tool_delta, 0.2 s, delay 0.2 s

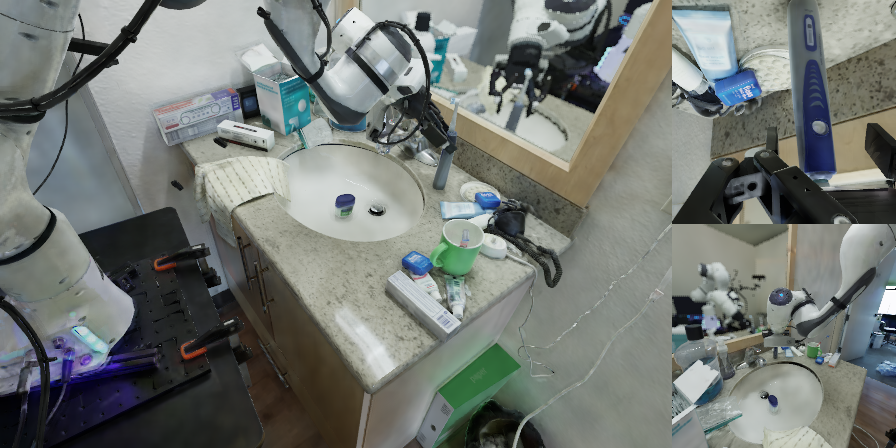R 261 470 756, 73 68 -5, 8 0 100, 67. Camera 597, 1 70 72, 100 -1 0

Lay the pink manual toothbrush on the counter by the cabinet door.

R508476433490507476499
